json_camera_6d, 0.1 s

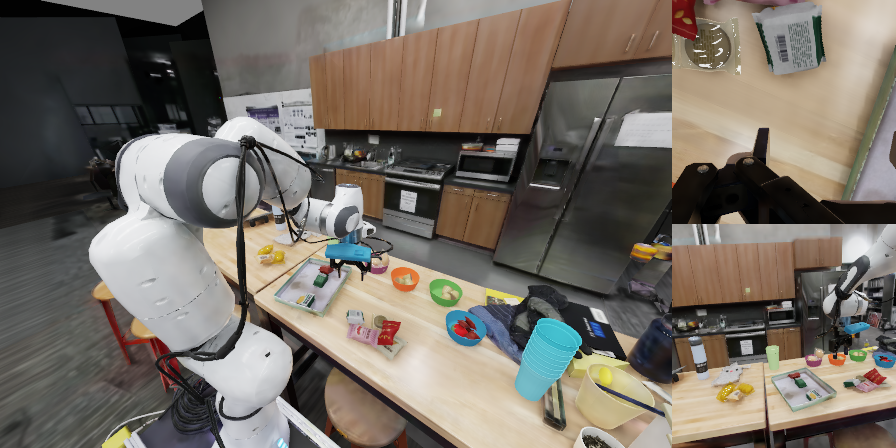R 54 192 827, 5 90 44, -97 -6 25, 79. Camera 701, -5 -90 -44
{"arm": {"position": [0.054, 0.192, 0.827], "rotation": [-0.251, 0.436, -0.864, -0.967, -0.064, 0.248], "gripper": 0.079}}

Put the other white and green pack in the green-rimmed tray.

{"arm": {"position": [0.054, 0.206, 0.793], "rotation": [-0.218, 0.438, -0.872, -0.975, -0.056, 0.215], "gripper": 0.079}}
